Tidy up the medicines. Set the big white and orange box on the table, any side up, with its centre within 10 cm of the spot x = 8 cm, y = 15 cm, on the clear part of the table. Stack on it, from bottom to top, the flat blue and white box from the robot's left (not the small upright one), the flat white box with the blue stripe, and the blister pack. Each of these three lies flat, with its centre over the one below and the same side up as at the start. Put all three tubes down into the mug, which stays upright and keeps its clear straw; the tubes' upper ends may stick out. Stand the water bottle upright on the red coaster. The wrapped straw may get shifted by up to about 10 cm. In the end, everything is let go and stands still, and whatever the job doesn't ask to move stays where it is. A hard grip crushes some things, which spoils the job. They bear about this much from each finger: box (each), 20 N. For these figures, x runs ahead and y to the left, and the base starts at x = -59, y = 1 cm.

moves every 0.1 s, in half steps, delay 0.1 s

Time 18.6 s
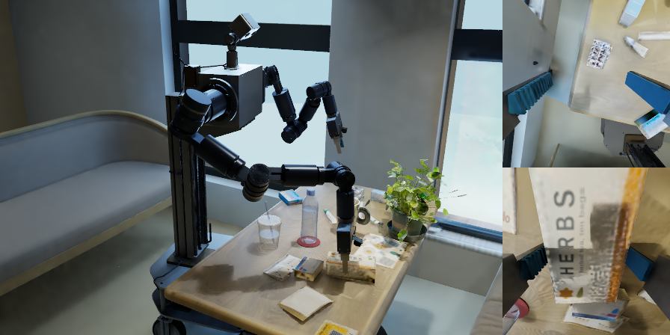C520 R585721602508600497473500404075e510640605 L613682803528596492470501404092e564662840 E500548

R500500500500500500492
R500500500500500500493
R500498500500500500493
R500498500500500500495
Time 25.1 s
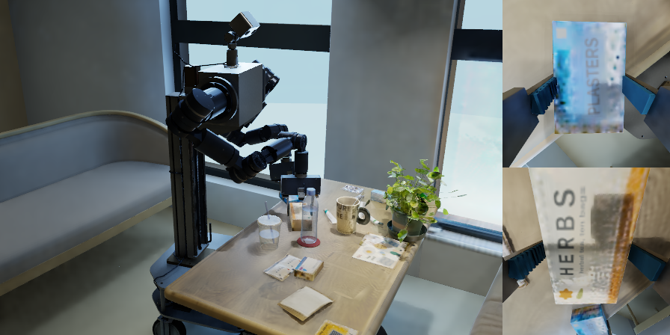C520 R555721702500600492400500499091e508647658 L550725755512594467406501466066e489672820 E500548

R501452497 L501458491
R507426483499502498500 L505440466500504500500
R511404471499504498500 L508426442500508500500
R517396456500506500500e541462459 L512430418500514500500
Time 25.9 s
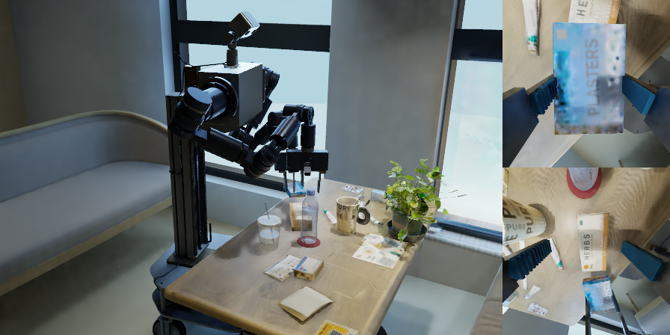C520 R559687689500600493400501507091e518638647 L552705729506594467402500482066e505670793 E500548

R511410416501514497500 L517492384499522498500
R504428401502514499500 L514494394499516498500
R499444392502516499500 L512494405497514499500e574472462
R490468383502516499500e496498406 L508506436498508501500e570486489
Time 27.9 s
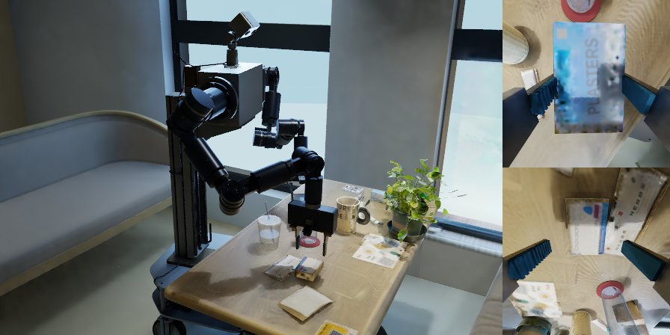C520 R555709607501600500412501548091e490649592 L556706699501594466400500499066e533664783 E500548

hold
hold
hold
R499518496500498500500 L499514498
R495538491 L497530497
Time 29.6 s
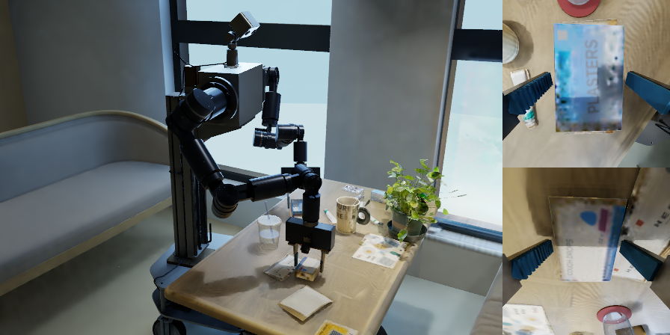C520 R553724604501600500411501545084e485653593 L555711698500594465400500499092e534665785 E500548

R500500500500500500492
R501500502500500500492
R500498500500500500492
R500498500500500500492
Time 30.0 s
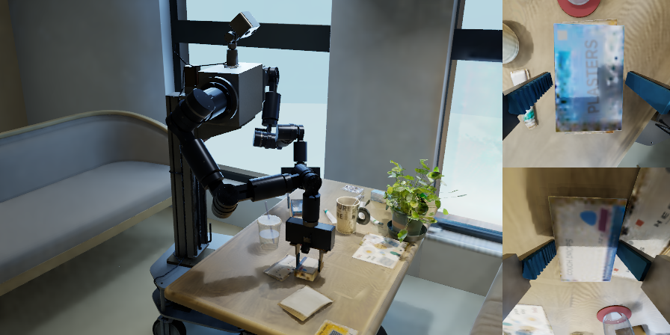C520 R553724604501600500411501545072e485653593 L555711698500594465400500499092e534665785 E500548

R500500500500500500492
R500500500500500500492
R500498500500500500492
R500498500500500500492
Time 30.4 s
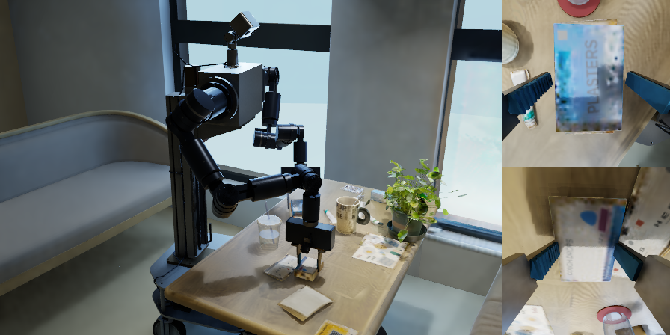C520 R553724604501600500411501545063e485653593 L555711698500594465400500499092e534665785 E500548

R500500500500500500495
R500500500500500500495
R504476505500500500506 L503478503
R507452508 L506456506
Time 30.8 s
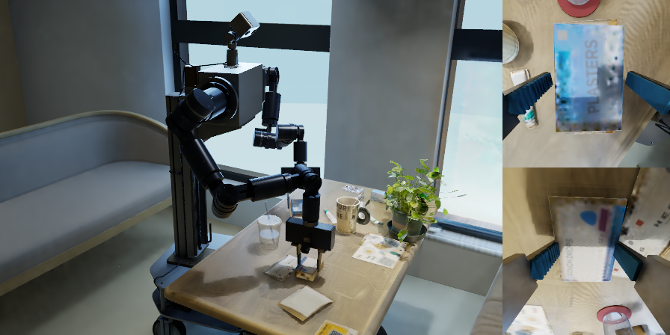C520 R553724604500600500411501545063e486653594 L555710698500594465400500499092e534665785 E500548

R527434531500498500500 L528444533500496500500
R545422552500494500500 L548442560502492499500
R560422568500490500500 L563464580503484501500
R567424576500490500500 L574484591503480501500e540512548
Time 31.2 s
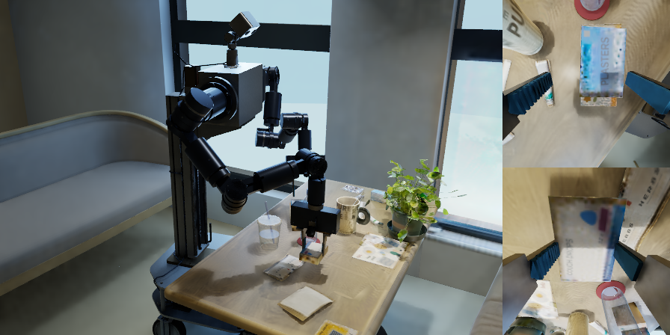C520 R559710612500600500410500543063e494648597 L562700707502594466400500494092e537665786 E500548

R568424580500488500500 L578500596504476501500e541514558
R565426579500486500500 L577504594504472501500
R567428583500486500500 L578510596504470501500
R565430585500484500500e568444580 L578514596503468501500
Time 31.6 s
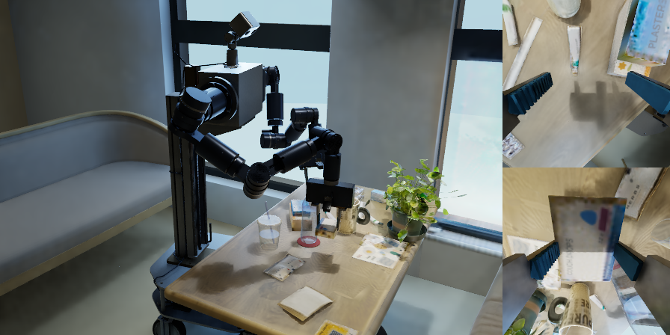C520 R573695629500600500407500536063e511638608 L579699727507595469403499476092e543668796 E500548

R556436595499484498500e559448590 L578514596503466501500
R550442603499484498500 L578516596502466499500
R533462613500484500500 L578516596502468499500e518506557
R519478622502484499500 L577516594502468499500e519502555
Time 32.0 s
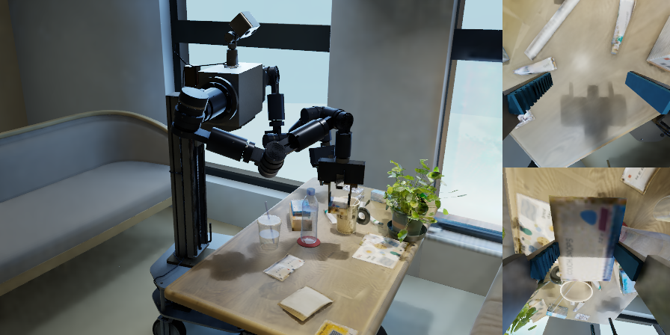C520 R585683649500600499403500524063e523627625 L595703748514595473412500453092e545670807 E500548

R496500622502482499500 L577514594500468500500
R478514622500482500500e495510582 L577516594499468498500
R454526611500484500500e482534565 L578516596499472498500
R433534601500486500500 L578516596499476498500
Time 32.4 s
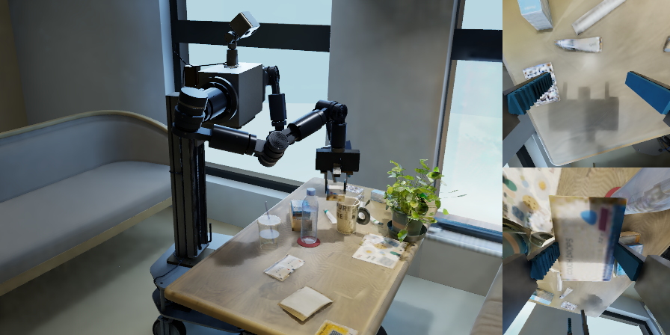C520 R583683675501600500401501512063e525625642 L612706768521595477426500433092e548670817 E500548

R416540582500488500500 L570514586499480498500
R406540572500488500500 L563514578500484500500
R409540563501490502500 L543520551500490500500
R416536556501492502500 L524524528
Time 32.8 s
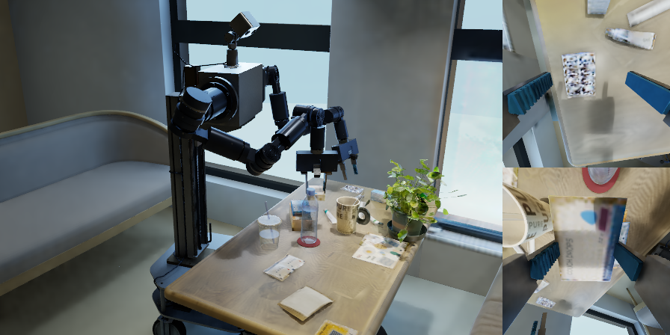C520 R566691692501600500400501503063e518637648 L625710786525595480436500423092e551669825 E500548

R443532538 L508514510e500498519
R469532521e490514495 L501502504
R488518508e501502489
R497504499
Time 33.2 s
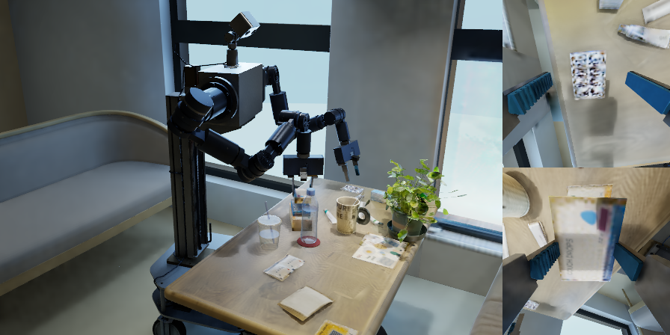C520 R555698699500600500400500500063e513644651 L627712788525595480436501423092e552669828 E500548

hold
hold
R497516499 L501518497500496500495
R499530496 L504536494500492500495
R499528496 L502546495500492500500
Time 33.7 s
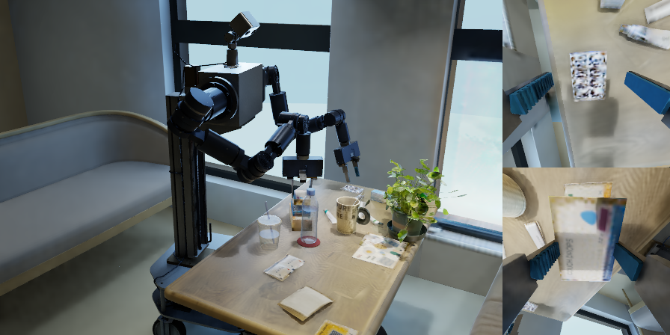C520 R555700699500600500400500500063e513644650 L628715787525595480438500422089e551669828 E500548

R499520498 L501548496
R498510501e508492487 L499542498
Re512488485 L500534500
L500516500
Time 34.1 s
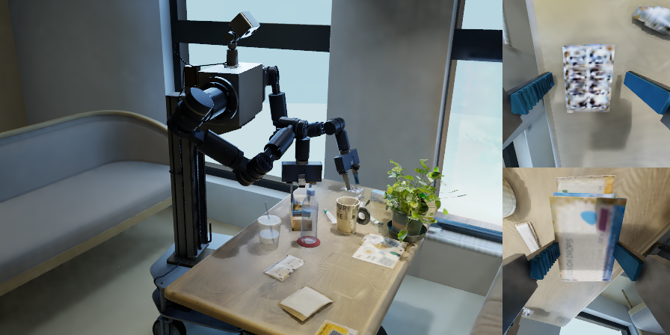C520 R554704699500600500400500500063e512646648 L628724787526595481440500420089e548671828 E500548

hold
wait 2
L500500500
L500502500
L500504500
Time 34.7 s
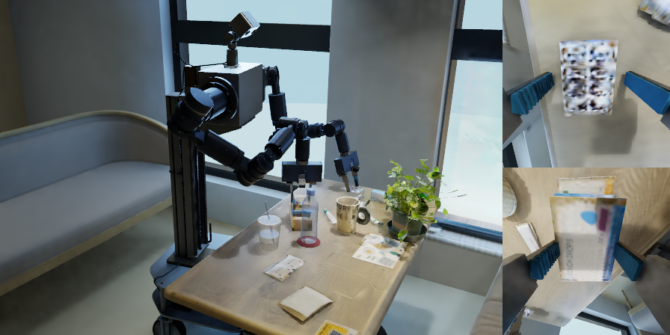C520 R554704699500600500400500500063e513645648 L628726787526595481440500420089e547671828 E500548

hold
L500504500
hold
L500504500
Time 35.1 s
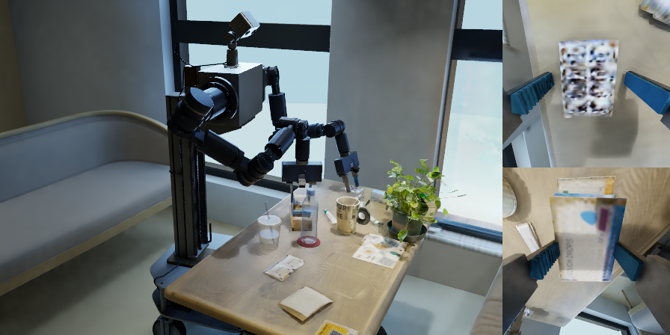C520 R554704699500600500400500500063e513645648 L628726787526595481440500420089e547671828 E500548

L500500500
L500500500
L498500501
L498496501
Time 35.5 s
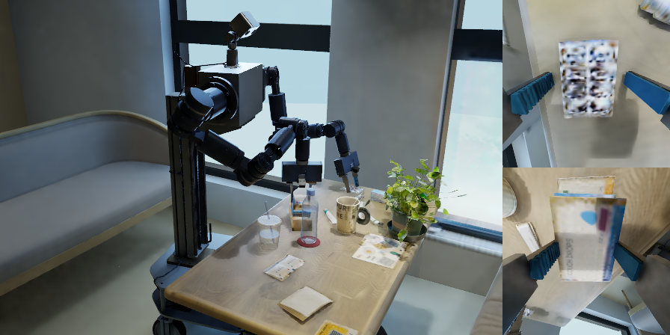C520 R554704699500600500400500500063e513645648 L628726787526595481440500420089e547671828 E500548

hold
hold
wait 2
R500500500500498500520 L500500500500500500495
R500500500500498500520 L500500500500500500495
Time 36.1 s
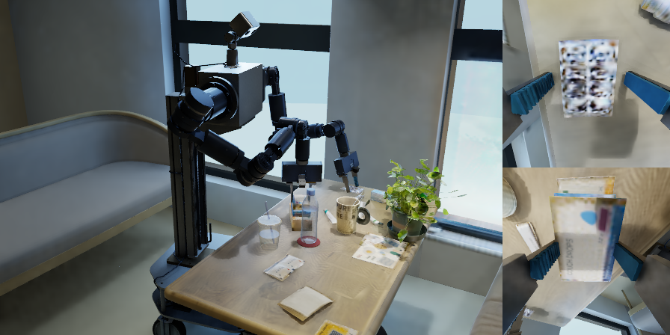C520 R554704699500600500400500500070e513645648 L628726787526595481440500420087e547671828 E500548

R500498500500500500506 L500500500500500500492
L500500500500500500492
L500500500500500500492
L500498500500500500492
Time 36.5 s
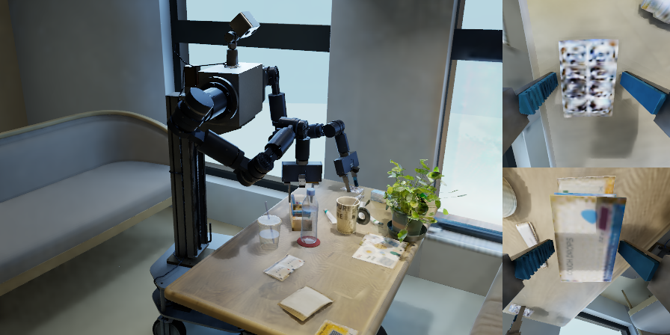C520 R554704699500600500400500500083e513645647 L628726787526595481440500420078e547671828 E500548

L500498500500500500492
L500500500500500500492
L500500500500500500492
L500498500500500500492
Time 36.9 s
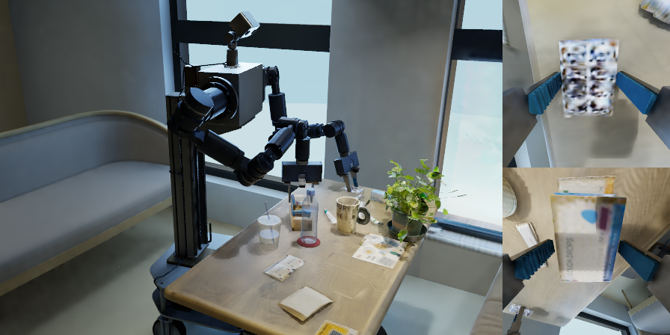C520 R554704699500600500400500500083e513645647 L628726787526595481440500420068e547671828 E500548

L500498500500500500492
L500500500500500500495
L500500500500500500506
R499478498 L496478495
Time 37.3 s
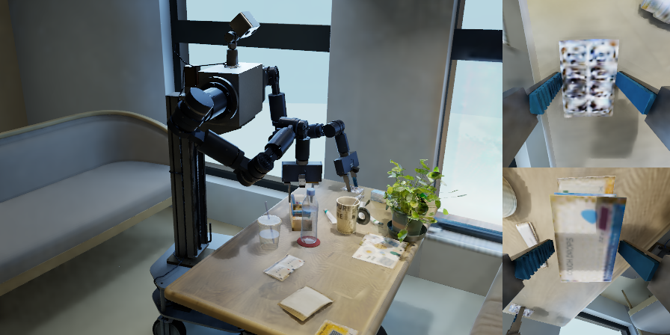C520 R554704699500600500400500500083e513645647 L628726787526595481440500420067e547671828 E500548

R501454496 L492456490
R495428479 L470448462500506500500
R489408461 L447448438501510502500
R484404442 L433454421503518501500
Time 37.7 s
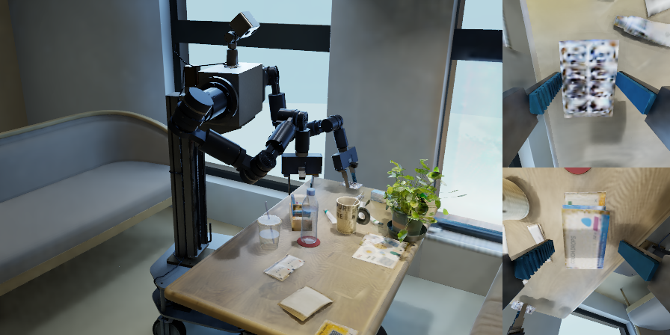C520 R553693696500600500400500499083e515642645 L623718781525595481438501422067e547671825 E500548

R481404431 L428460413503524501500
R479410420e522470442 L425464409501526502500
R479414414e522466435 L425464411501528502500
R481430401 L425464411501532502500
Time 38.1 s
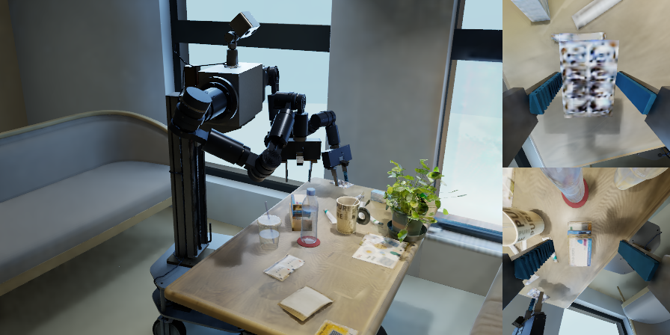C520 R549673681500600501400500499083e519638636 L608710763520595478425501434067e546671815 E500548

R481444395 L425464411501534502500
R482470386 L425464409500534500500
R485494381e477490383 L425466409500536500500e510484456
R486514378e460496376 L425468409500536500500e512482456
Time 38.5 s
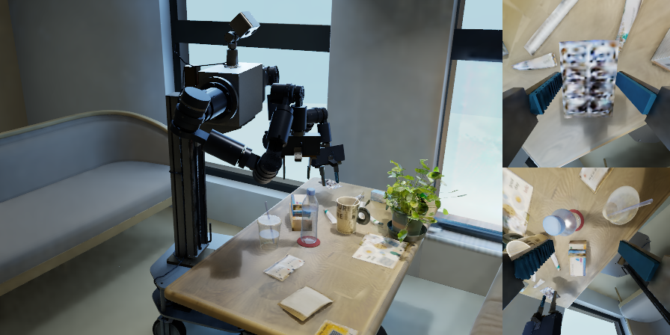C520 R545664658500600501400500500083e518636620 L591703743513596474411500455067e546669805 E500548

R488526379 L425470409500534500500
R489536381 L423472410498532501500
R488542384e425502397 L423474410497532499500
R490542398e426494407 L424478408497530499500
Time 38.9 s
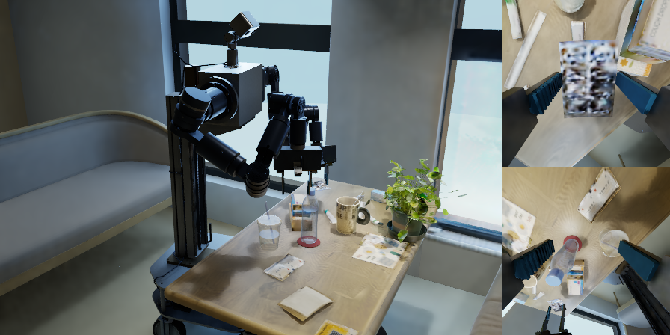C520 R543669633500600500400500499083e507637598 L575697724506596471402500478067e546666794 E500548

R490540408 L423482406496528499500
R493530437 L428484413496522499500
R496520457 L436486423498516501500
R497510480 L457500447500510500500
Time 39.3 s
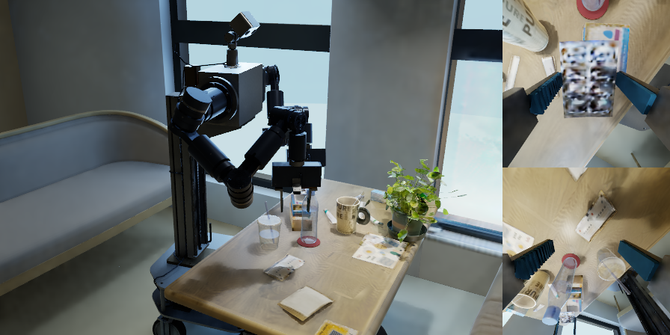C520 R541677616500600500400500500083e495637584 L559694705501595469400500497067e544661783 E500548

R498502494e493486486 L474512469
Re498486488 L489510487
L497502497
hold
